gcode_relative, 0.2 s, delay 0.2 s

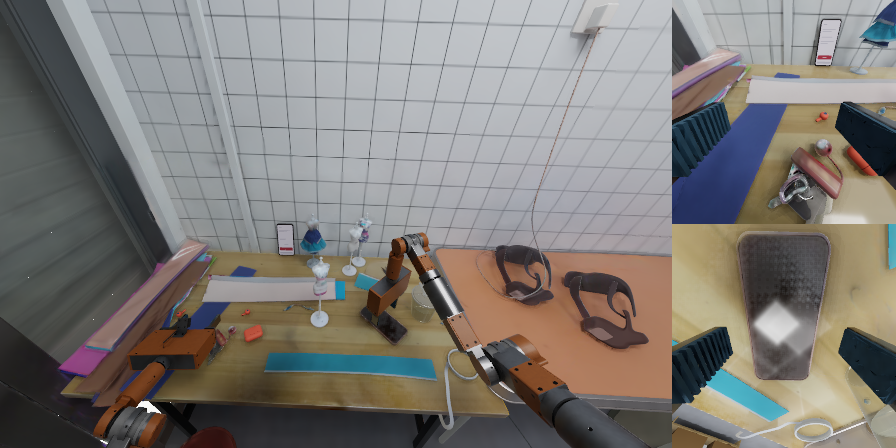R 538 -175 57, 0 0 -100, 68 -73 0, 88. L 466 399 109, 93 2 -37, 2 -100 1, 88. Base. Camera 56 -1 739, 83 0 -56, 0 -100 2

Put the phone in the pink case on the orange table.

T1 G91 G1 X-1.8 Y0.3 Z-13.9
